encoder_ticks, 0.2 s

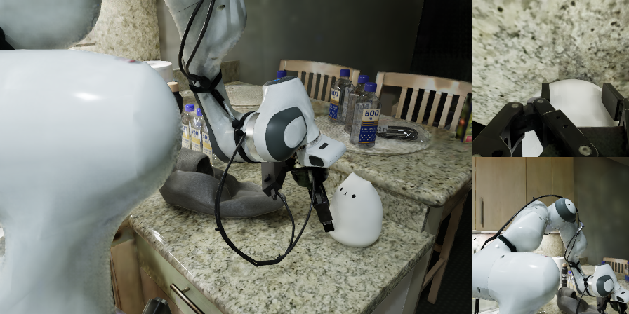R joints 35 43 -32 -127 17 173 56, 579 -63 40, 20 -30 -93, 86 51 2, 58. Camera -95 -265 501, 76 51 -41, 56 -83 0
2445,2534,1681,604,2242,4020,2680,58

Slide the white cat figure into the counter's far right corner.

2363,2553,1712,668,2228,3990,2625,58
